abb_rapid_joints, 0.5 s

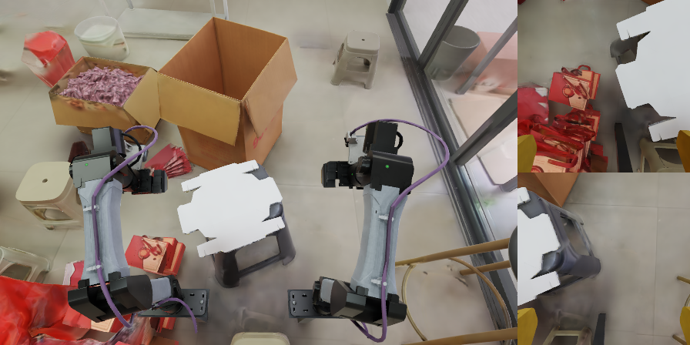R joints -12 76 98 -84 -7 -11, 271 -270 817, 49 1 -87, 1 -100 -1, 93. L joints 14 77 91 -82 2 10, 267 293 776, 38 6 -92, 8 -100 -4, 93. Camera -113 -43 1435, 54 1 -84, 1 -100 -1
T_ROB_R: MoveAbsJ [-12.1,75.9,98.5,-83.9,-6.6,-10.8], vmax, fine, tool0;
T_ROB_R: g_MoveTo 93.0;
T_ROB_L: MoveAbsJ [14.4,76.9,91.2,-81.7,2.0,9.9], vmax, fine, tool0;
T_ROB_L: g_MoveTo 93.0;

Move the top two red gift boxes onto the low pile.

T_ROB_L: MoveAbsJ [18.4,79.7,80.2,-75.5,-11.2,6.5], vmax, fine, tool0;
